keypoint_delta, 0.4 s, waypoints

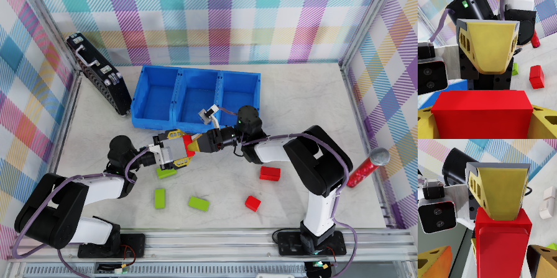R -69 753 406, -95 -1 -30, -16 85 49, 63. L -82 757 411, 96 0 27, 23 49 -84, 63. Camera 950, -2 87 50, 100 2 0

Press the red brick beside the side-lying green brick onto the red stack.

R500503502494504512501499505 L500500500491480534509520466
